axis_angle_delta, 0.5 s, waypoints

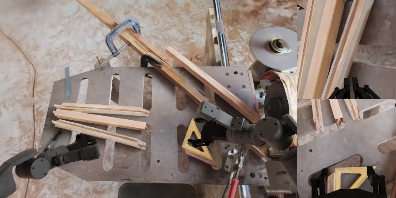R 349 -129 145, 25 62 -74, 92 -38 0, 72. L 333 246 44, 48 -44 -76, -87 -18 -45, 6. Camera 140 -3 863, 42 4 -91, 2 -100 -4

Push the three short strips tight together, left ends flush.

right position: 0.0 0.0 0.0
left position: 2.6 -0.3 -2.4; rotation: 0.05 0.92 -0.40 0.4; gripper: 0.5
